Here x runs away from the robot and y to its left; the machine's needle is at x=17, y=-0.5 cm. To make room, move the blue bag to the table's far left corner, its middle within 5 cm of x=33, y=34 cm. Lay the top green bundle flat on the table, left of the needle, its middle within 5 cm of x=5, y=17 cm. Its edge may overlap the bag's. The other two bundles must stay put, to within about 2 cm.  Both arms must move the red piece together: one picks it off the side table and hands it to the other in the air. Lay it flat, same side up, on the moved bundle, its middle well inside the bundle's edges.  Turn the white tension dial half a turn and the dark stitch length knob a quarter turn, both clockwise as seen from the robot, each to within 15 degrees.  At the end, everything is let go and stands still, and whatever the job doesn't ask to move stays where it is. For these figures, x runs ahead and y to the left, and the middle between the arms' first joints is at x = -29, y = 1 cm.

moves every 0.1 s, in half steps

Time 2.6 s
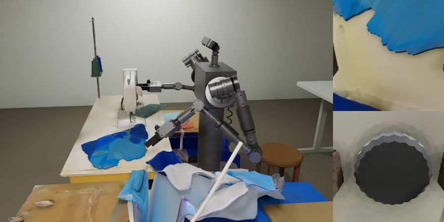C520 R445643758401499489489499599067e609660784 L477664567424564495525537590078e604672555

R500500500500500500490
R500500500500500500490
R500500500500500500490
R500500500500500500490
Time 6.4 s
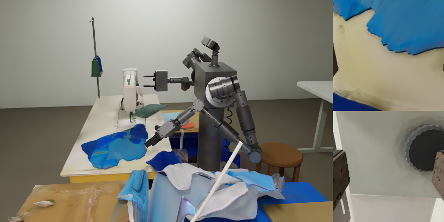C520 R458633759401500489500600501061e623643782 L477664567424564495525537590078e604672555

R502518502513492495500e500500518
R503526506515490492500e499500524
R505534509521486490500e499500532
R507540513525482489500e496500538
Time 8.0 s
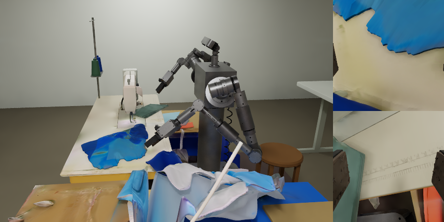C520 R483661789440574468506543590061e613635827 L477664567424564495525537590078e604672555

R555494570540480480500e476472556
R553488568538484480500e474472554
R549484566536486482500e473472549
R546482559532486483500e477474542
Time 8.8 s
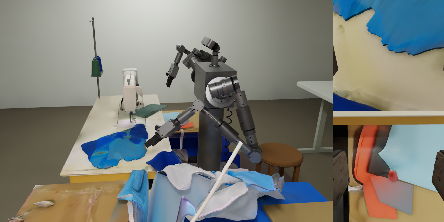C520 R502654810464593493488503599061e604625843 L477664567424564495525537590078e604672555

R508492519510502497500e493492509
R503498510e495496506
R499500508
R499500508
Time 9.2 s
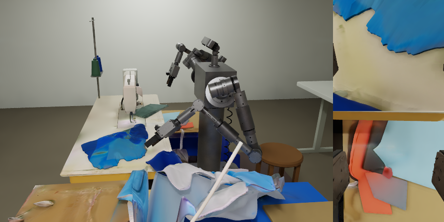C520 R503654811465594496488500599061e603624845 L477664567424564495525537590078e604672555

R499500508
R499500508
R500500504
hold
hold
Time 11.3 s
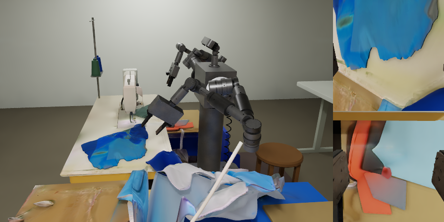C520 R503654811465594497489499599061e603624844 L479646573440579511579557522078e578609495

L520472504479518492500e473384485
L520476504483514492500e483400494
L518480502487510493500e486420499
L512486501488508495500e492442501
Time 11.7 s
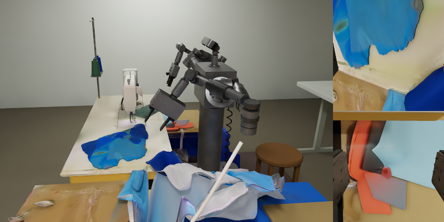C520 R503654811465594497489499599061e603624844 L483641574446584508584554507078e574590494

L506492501494504497500e494466501
L502496500e500488502
hold
hold
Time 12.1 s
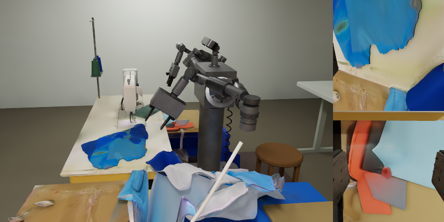C520 R503654811465594497489499599061e603624844 L483640574446584507584554505078e573587494

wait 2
L498502500e496500500
L494510501504494498500e490514499
L489520507513490493500e478532498
L482528514517490490500e468548497
L477536524522488486500e454560499
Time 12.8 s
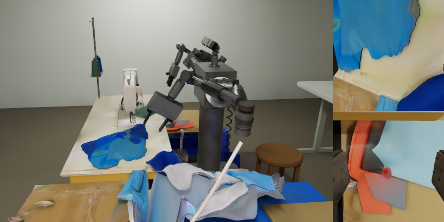C520 R503654811465594497489499599061e603624844 L480645576451586511587547516078e568594494

L474544537524488482500e437570503
L472550553524490480500e420576512
L472552571522494478500e403574520
L475554588521498474500e386566532
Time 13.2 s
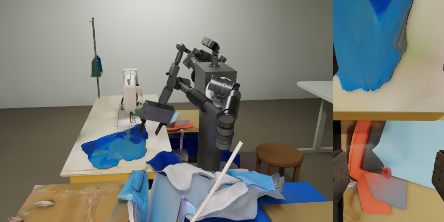C520 R503654811465594497489499599061e603624844 L475657588465591524591528530078e550609497

L477550602515500471500e371556545
L484550611509502471500e361542560
L490546616503506472500e359524574
L494536612495508473500e358504586
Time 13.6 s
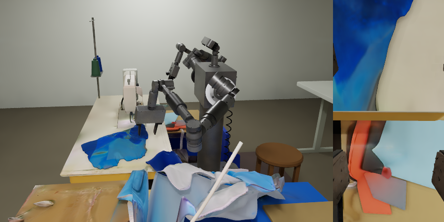C520 R503654811465594497489499599061e603624844 L472668610486595528595505530078e522617510

L497530608488510479500e361488598
L498524596482510484500e376472604
L499518582477508488500e390458607
L497512568475506491500e408448605
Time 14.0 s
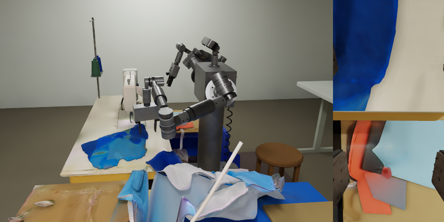C520 R503654811465594497489499599061e603624844 L472674629500599515597496525078e497611531

L494508554476504495500e425448599
L494504540478502500500e445450585
L493500529480502502500e458454574
L492498519484502502500e472464555
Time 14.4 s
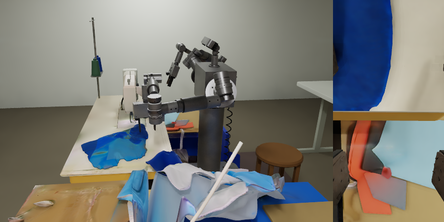C520 R503654811465594497489499599061e603624844 L471675637502600499597499524078e486602547

L493496511492500503500e484478533
L498498504e495492510
hold
hold
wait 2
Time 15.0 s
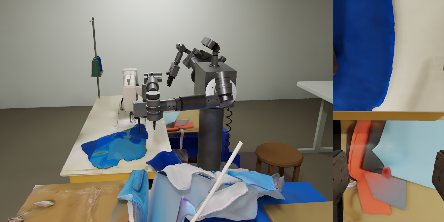C520 R503654811465594497489499599061e603624844 L471675637501600497597500525078e484600551

L500504500500500500460
L500508500500500500460
L500508500500500500479
L500506500500502500495
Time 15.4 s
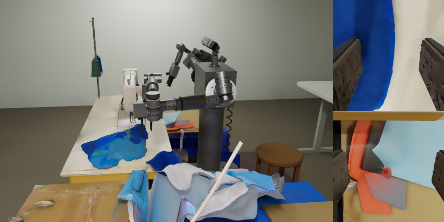C520 R503654811465594497489499599061e603624844 L471676638501600497597500525040e484600551

L500508500
L500508500
L500508500
L500508500
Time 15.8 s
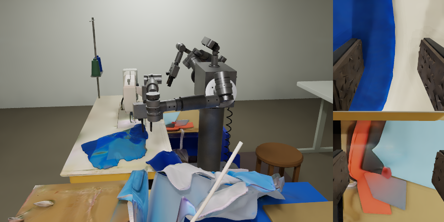C520 R503654811465594497489499599061e603624844 L471678638501600497597500524039e484601551

L500508500
L500508500
L500500500
L500500500
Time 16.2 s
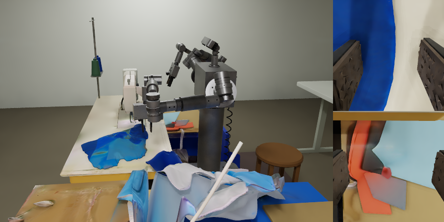C520 R503654811465594497489499599061e603624844 L471678638501600497597500524039e484601551

hold
hold
L500500500500500500462
L500500500500500500462
L502502500500500500481
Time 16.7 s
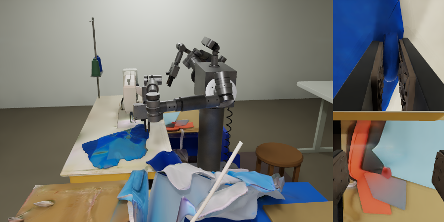C520 R503654811465594497489499599061e603624844 L471678638501600497597500525009e484601551

L500502500500500500492
L500500500500500500492
L500500500500502500492
hold
hold
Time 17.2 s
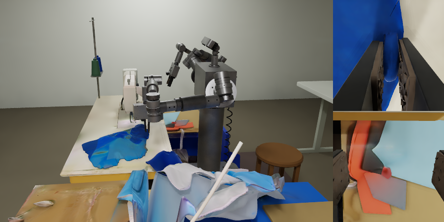C520 R503654811465594497489499599061e603624844 L471679638501600497597500524009e484601551

L500502500
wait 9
L491500493
L479500488
L475500485
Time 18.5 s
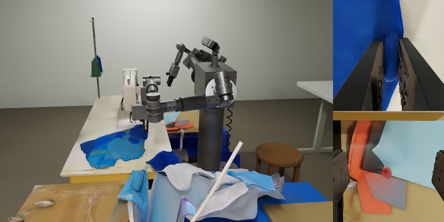C520 R503654811465594497489499599061e603624844 L468679636501600497597500523009e485601550

L477498486
L477498486
L475500485
L477500486
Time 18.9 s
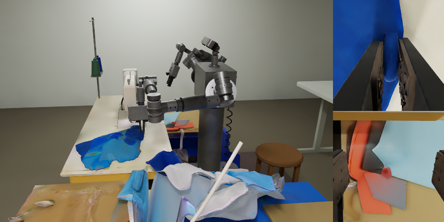C520 R503654811465594497489499599061e603624844 L463679633501600497597500523009e485601548

L477498486
L477498486
L477500486
L477500486
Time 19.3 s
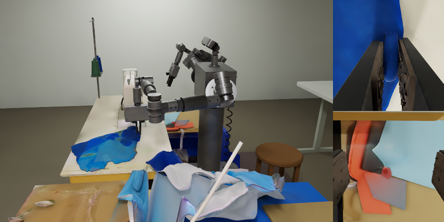C520 R503654811465594497489499599061e603624844 L459679630501600497597500523009e486600547

L475498485
L477498486
L481500488
L487500493
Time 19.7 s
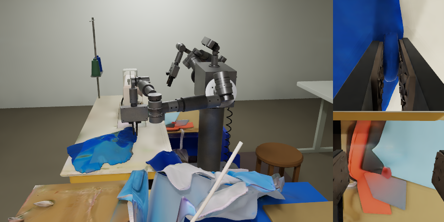C520 R503654811465594497489499599061e603624844 L454679627501600497597500523009e486600546

L487500493
L485500490
L487498493
L489498493
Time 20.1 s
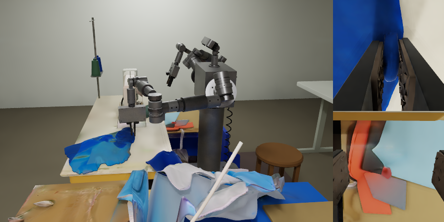C520 R503654811465594497489499599061e603624844 L451679626501600497597499523009e487600545

L489500493
L489500493
L490500495
L492500495
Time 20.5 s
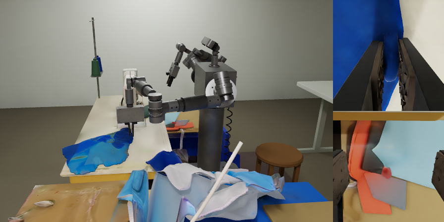C520 R503654811465594497489499599061e603624844 L449679624501600497597499523009e487600545

L492500495
L492498495
L492498497
L494500497
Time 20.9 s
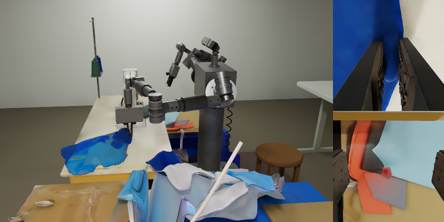C520 R503654811465594497489499599061e603624844 L448679623501600497597499523009e487600545

L494500495
L494500495
L492500497
L492500497
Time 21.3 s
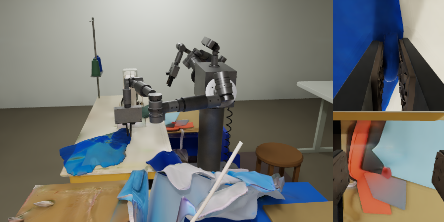C520 R503654811465594497489499599061e603624844 L446679622501600497597499523009e487600545

L492498495
L494498495
L494500497
L496500498
